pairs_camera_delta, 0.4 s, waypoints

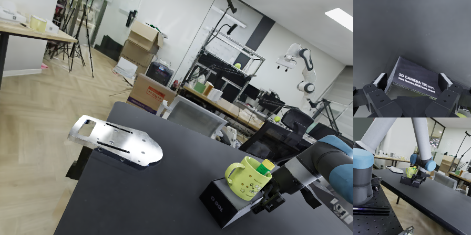R 253 278 572, -63 69 36, -37 14 -92, 85. Camera 339, 48 -82 -33

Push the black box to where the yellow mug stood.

position x=+16 y=-9 z=-9 rotation rx=+0.6 ry=+0.2 rz=+0.1 grip=-1
